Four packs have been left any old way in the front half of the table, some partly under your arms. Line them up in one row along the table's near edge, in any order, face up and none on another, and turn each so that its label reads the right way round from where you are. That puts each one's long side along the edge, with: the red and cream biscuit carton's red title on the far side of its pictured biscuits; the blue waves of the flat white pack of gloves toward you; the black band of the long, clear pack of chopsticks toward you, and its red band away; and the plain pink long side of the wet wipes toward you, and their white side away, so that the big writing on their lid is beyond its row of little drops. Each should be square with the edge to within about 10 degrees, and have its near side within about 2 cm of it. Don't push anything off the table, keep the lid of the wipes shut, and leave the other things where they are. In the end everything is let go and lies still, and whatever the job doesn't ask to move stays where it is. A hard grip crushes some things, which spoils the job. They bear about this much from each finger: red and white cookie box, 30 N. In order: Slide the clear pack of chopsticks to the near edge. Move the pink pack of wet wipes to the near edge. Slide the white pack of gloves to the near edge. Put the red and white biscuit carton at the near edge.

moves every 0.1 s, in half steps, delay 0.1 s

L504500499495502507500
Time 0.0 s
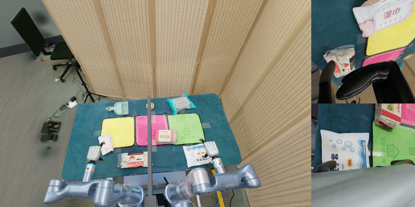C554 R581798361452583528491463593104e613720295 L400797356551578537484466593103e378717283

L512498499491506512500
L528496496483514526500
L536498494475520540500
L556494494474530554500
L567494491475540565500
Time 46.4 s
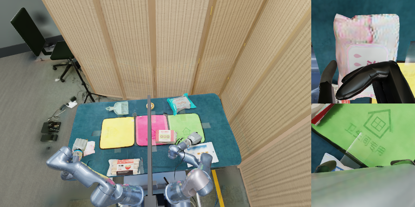C554 R568817384492597522576492564104e571760322 L362796361500600501491499600098e388692314

R495514507497508502500e479490522 L498500517
R497506502e494490515 L499498508
hold
L502498503
L502500503
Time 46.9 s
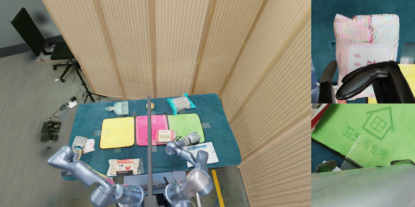C554 R567820385491598520580495560104e565759326 L361796364500600501491499600098e389692315

hold
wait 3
L503504495
L506508485
L514524463
L519534450
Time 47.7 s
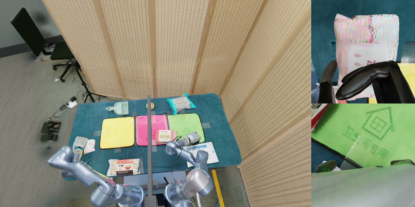C554 R567820385491598520580495560104e565759326 L362797363499600502492498600099e389694315

L525546432498498501500
L529548424
L534558417
L534560417
L531560420498498501500
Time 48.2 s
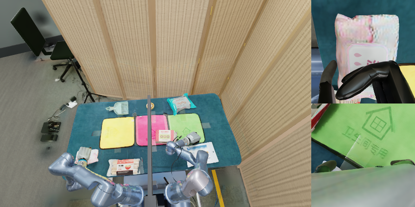C554 R567820385491598520580495560104e565759326 L368807348497600501492498600099e385705311

L529558426
L523552441
L518548452
L511536471
L509532483
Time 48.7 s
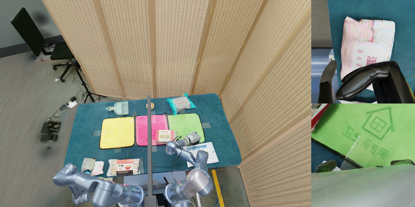C554 R567820385491598520580495560104e565759326 L374821332496600501491498600099e383723302

L505520491
L504516489
L501508492
L501504494
L501504494
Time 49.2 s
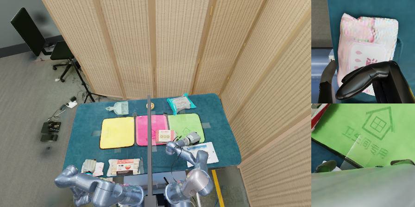C554 R567820385491598520580495560104e565759326 L375824331496600501491498600099e384727301

L501504494
L501504494
hold
hold
hold
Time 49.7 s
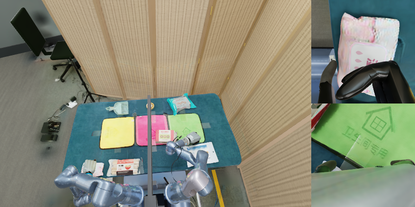C554 R567820385491598520580495560104e565759326 L375824330497600501491499600099e384727300

hold
L500498500
L500494500
L500488500
L500484503
L499480506
L501480504
L501484504
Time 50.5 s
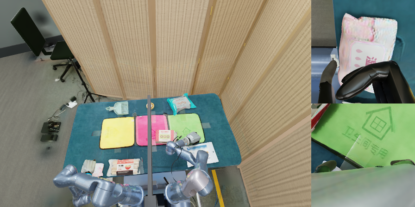C554 R567820385491598520580495560104e565759326 L375822330497600500491500600099e383725301

L501488504
L499492506
L499496506
L501498504
L501498504
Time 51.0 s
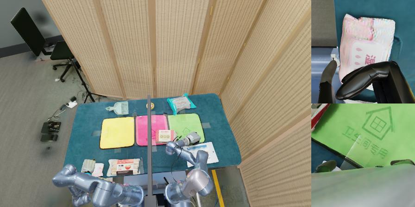C554 R567820385491598520580495560104e565759326 L375820330497600500491499600099e383723301

L501496504
L500498503
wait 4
R500506503 L500484500
R499512506 L500470500
R497522505 L497444510501506502500
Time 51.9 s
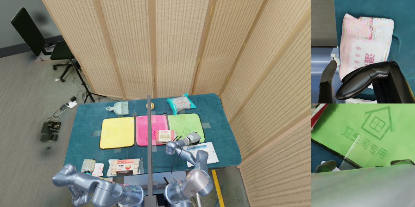C554 R568820385492598520580495560104e565759326 L375819330497600501491499600099e383722301

R494528505e486494511 L496424518498512501500
R496526501e488490514 L489412544501526502500
R500516500 L487414561501536502500
R502508496 L484434579500548503500
R498504491 L482454590500556503500
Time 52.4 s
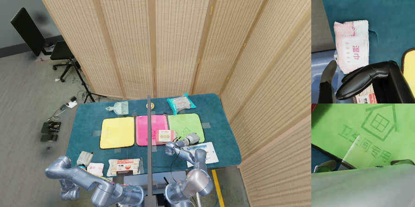C554 R567825386492598520580495560104e563758328 L373800340498600502511498599099e383704307

R497502477499504498500 L482480590498558504500
R497500464499506496500e492496506 L484496586498556504500
R495498442501518492500e471502508 L489504567500544503500
R498494433502530486500 L493504549500534503500
R500496419500544487500 L497504522498518501500
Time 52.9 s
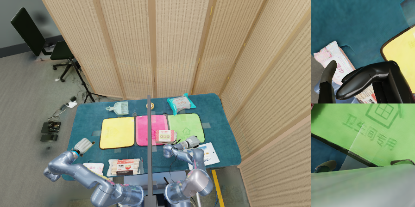C554 R567825378498598522585490551104e560758329 L369795361498600503552499585099e386703312

R499498409497552490500 L499502508498508501500
R504500408495552494500
R505502412495548497500
R507500431494532499500
R505500445494520499500
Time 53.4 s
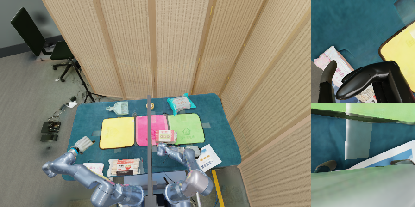C554 R568825357513598518598485513104e548759329 L369795363497600503557499582099e386706312

R509498470496508501500
R506500485
R505504493498500507500
R502506496497500510500
R502506499499500511500e528478519
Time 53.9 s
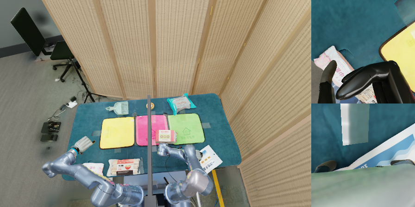C554 R569825351511598515599488507104e551755334 L369795363498600502557499582099e386706312

R500508497498500514500e527472522
R501504502497498510500
R501504502501500507500
R500504500
R499504498e501490507
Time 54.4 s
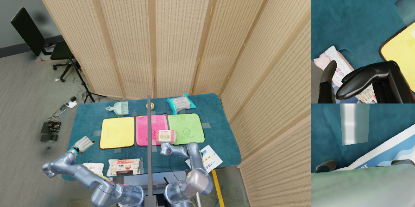C554 R570826351504599515600495507104e556751337 L369795363498600502557499582099e386706312

R499504498e498492507
R497504500
R497504500
R497504500
R497504500
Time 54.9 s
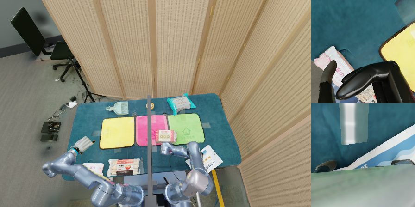C554 R570826351503599514600496507104e556750337 L369795363497600502557499582099e386706312

R497504500
hold
hold
R499502496498494501500
R503502490498490501500
R509502483496478501500
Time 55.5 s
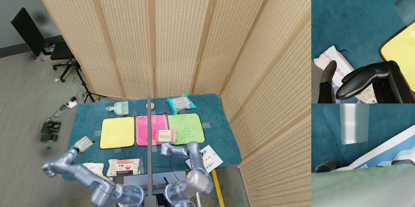C554 R570826350503599515600496509104e557750337 L369795363497600502557500582099e386706312

R516502475494470499500e523486507
R524502469494462499500e525482509
R528500468492458499500
R528498471493464498500
R525498477495468497500
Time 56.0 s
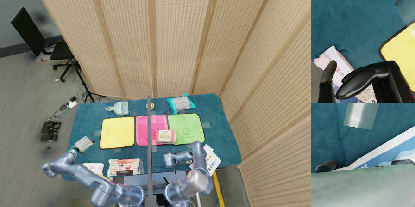C554 R574826344499599512593497537104e562748338 L369795363497600502557500582099e386706312

R517498486496480498500e493484513
R511498491499490498500e482478522
R506498498498494497500
R504498499
hold
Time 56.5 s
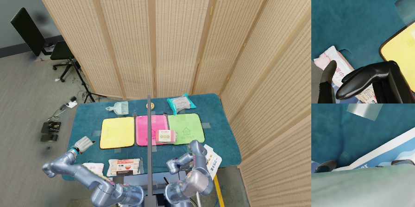C554 R577826342499600509587497548104e562746339 L369795363497600502557500582099e386706312

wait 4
R504500499500496500500
R508500497498494501500
R514502492498484501500
R520502490497476500500e487490510
R524504486496470498500e482492509
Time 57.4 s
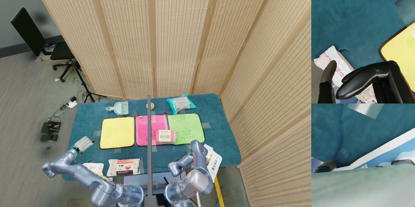C554 R579826341498600509583497555104e563746339 L369795363497600502557500582099e386706312

R527502486495464497500
R526502485495462497500
R528502483493462498500
R529502488495464497500e491514492
R530504486495464497500e489520489
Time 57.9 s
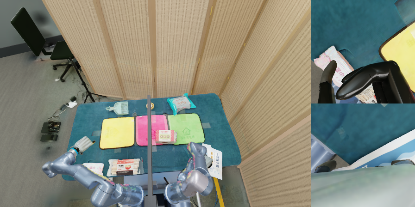C554 R585826339498600506565497576104e561746339 L369795363497600502557500582099e386706312

R527504489495462497500
R530504489495462497500
R530504489496464495500
R530504489498464497500
R529504492498464497500
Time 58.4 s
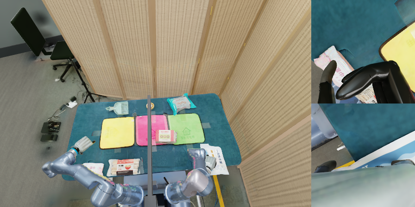C554 R594826338501600504534496594104e562752334 L369795363497600502557500582099e386706312

R531504494496464495500
R529504495498464497500
R529504495498462497500e550510466
R530504496498462497500e556504468
R533504500499466498500
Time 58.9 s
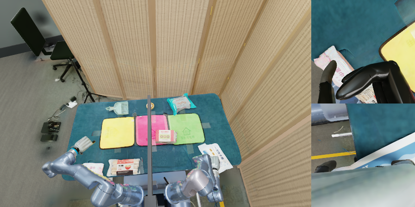C554 R601826338504600504505496600104e569757327 L369795363498600502557500582099e386706312

R522504498499480498500
R519504498498482497500
R520504500498480497500
R520502500499478498500e540488483
R510502497497488500500e534486491
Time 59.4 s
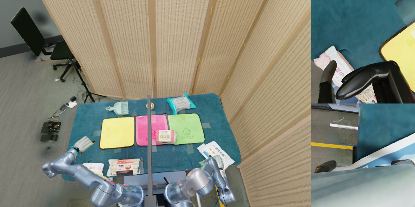C554 R607826339505600505480496598104e578758321 L369795363497600502557500582099e386706312

R509502498497492500500
R510502500497490500500
R514502502499486498500
R513504500500486500500
R510504500500488500500
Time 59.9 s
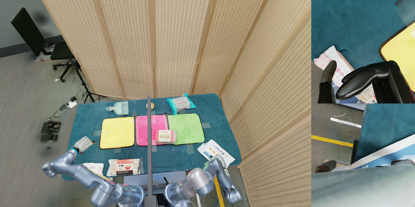C554 R610826340506600505471497596104e583756319 L369795363498600502557500582099e386706312

R507504499499490498500e522488493
R503504498e516488498
R500504497
R499502496
R499502496
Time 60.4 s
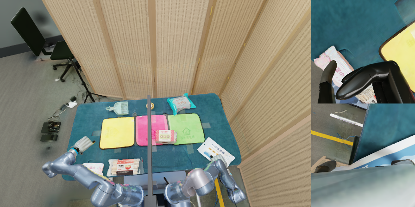C554 R611826341506600506464497593104e586754317 L369795363498600502557500582099e386706312

R500500500
hold
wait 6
R501500494502500499500
R501500489
R501502476
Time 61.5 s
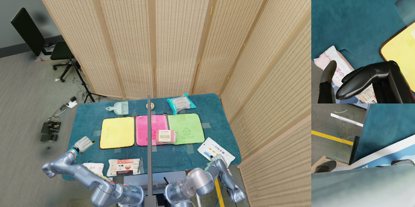C554 R612826341507600505464497593104e587754317 L369795363498600502557500582099e386706312

R500502467
R494502457
R487502451502500499500
R474504451e510504477
R466504453e514498482
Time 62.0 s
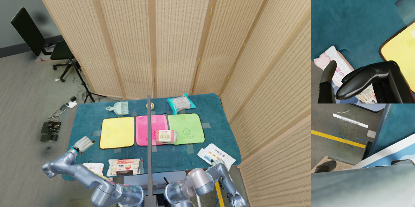C554 R610826332508599507464496593104e588756312 L369795363498600502557500582099e386706312

R453502460
R444502465498502501500
R431502478
R426502484
R423502489
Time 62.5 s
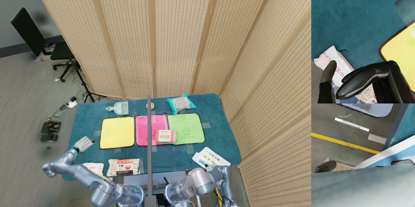C554 R599826325510599508464496593104e592753310 L369795363498600502557500582099e386706312

R423502489498502501500
R424502491
R421502491
R434502491
R445504492
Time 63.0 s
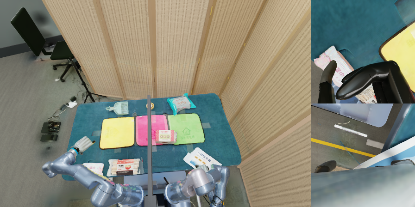C554 R580826323511599508464497593104e591754310 L369795363498600502557500582099e386706312

R468504495498494501500e510496490
R483504498498488501500e521486491
R507502502499480498500
R516502508500470497500
R521502514500462497500e533458512
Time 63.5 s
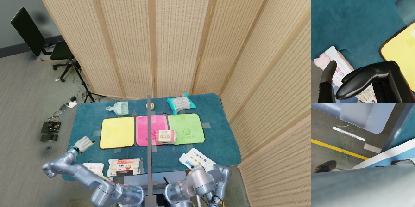C554 R574826324508599509454496589104e593752309 L369795363498600502557500582099e386706312

R525502519499460496500e537450511
R530502522501462494500
R531502526502462493500
R529502530501460494500
R526502533502460496500e512468516
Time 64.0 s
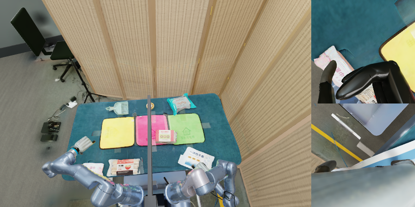C554 R578826329505599511427496569104e598744314 L369795363498600502557500582099e386706312

R522502534503462495500e511472511
R519502531503470495500
R517502528502476496500
R511504514502486496500
R509502511502488496500
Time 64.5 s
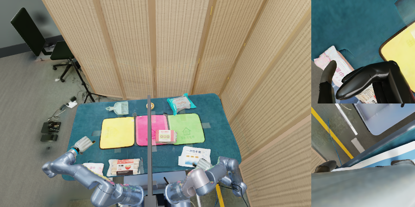C554 R581826336502599514412495547104e599739317 L369795363498600502557500582099e386706312

R507502509500488497500
R507502512500486497500
R507502512500486497500
R506502511500488497500
R505500509500490497500
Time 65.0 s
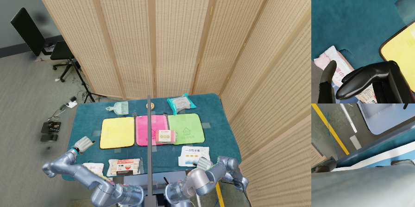C554 R582826339502599515407496538104e599739318 L369795363497600502557500582099e386706312

R505500509500490497500
R504502505502494499500
R504502502
Re506494495
hold
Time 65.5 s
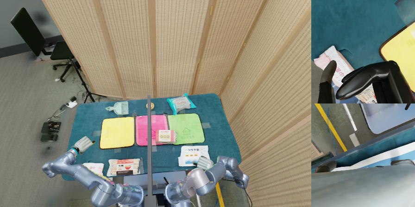C554 R582826340502599516406496533104e599739318 L369795363497600502557500582099e386706312

R500500500
hold
hold
hold
hold
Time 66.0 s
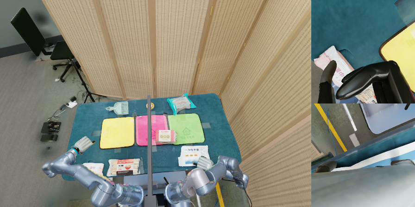C554 R582826340502599516406496533104e599739318 L369795363497600502557500582099e386706312

hold
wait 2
R497500500
R492500499500498500500
R479500496498494501500
R468500495497492502500
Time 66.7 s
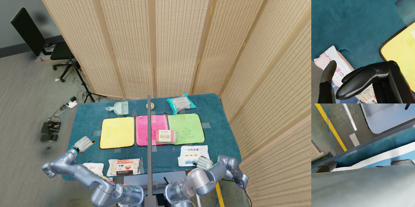C554 R582826341502599516406497533104e599738318 L369795363497600502557500582099e386706312

R457502491494490502500
R447502488494490502500
R440502486494490502500
R442502485494492502500
R463502489495496504500
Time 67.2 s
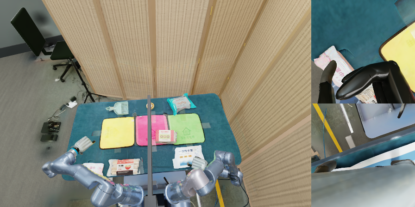C554 R570826339500599514403497525104e595737325 L369795363497600502557500582099e386706312

R470502488
R469502489496498501500
R464502490
R474502493
R479502493
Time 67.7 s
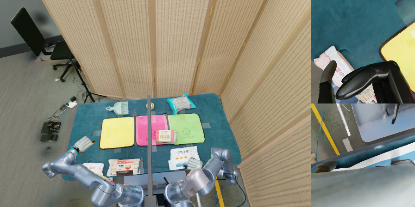C554 R563826337499599511403497523104e591736329 L369795363498600502557500582099e386706312

R482504494
R483502495497500502500
R483502495
R485502497
R483502495
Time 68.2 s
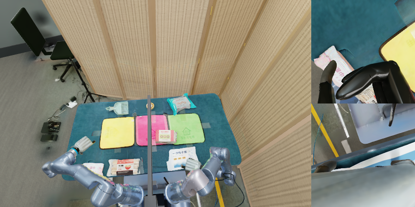C554 R559826336498599510403496523104e590736331 L369795363498600502557500582099e386706312

R486502496
R490502497e503494500
R494500499e504494499
hold
hold
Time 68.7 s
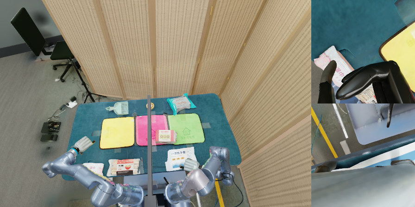C554 R557826336498600510403496522104e590736331 L369795363498600502557500582099e386706312

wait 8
R499486498500504500500
R499474496500510500500
R496450498500512500500
R495432504501510502500
R481432525500518503500
